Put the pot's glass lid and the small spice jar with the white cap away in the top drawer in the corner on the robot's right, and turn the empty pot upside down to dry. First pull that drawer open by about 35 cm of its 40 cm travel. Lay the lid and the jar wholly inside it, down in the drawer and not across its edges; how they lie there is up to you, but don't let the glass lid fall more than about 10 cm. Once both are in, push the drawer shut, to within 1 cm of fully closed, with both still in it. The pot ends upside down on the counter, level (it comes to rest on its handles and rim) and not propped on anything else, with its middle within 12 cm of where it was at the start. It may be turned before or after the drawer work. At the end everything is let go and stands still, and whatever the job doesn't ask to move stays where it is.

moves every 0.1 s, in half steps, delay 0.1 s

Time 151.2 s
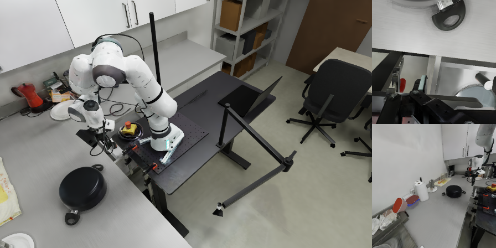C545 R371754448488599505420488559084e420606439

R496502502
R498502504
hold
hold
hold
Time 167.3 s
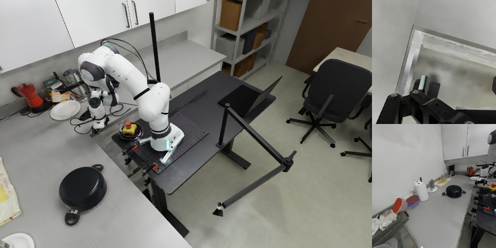C545 R341786510478595521550492586084e392631483

done
